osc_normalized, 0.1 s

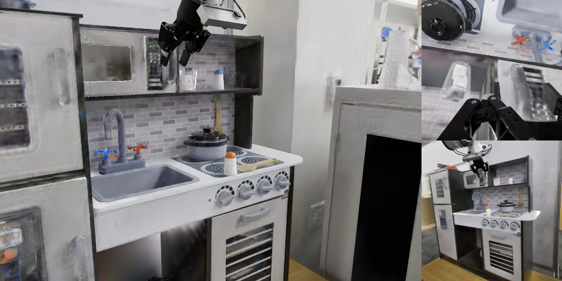R 775 61 288, 53 13 -84, -23 97 1, 59. Camera -2 473 273, 81 -55 -21, -56 -83 0

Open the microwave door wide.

[0.011, 0.004, -0.014, 0.000, 0.000, 0.000, -0.35]
